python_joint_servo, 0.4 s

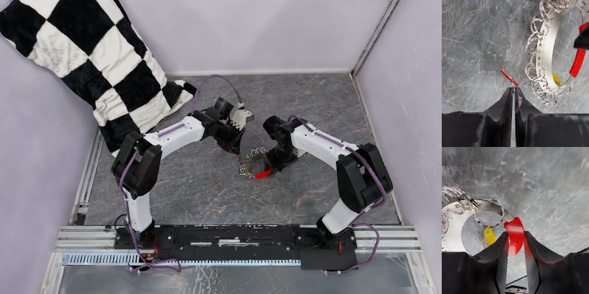R joints 29 95 63 -57 1 87, 229 -134 54, 1 1 -100, -85 -53 -1, 18. L joints -38 109 79 -30 25 3, 298 -17 84, 10 -62 -77, -76 -55 35, 2. Camera -167 14 956, 48 3 -88, 1 -100 -3
right.servo_j([0.508, 1.659, 1.095, -0.998, 0.010, 1.525])
right.gripper.move(0.018)
left.servo_j([-0.658, 1.898, 1.380, -0.518, 0.441, 0.055])
left.gripper.move(0.002)

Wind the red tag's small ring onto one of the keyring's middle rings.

right.servo_j([0.510, 1.652, 1.119, -1.056, 0.014, 1.527])
right.gripper.move(0.000)
left.gripper.move(0.000)
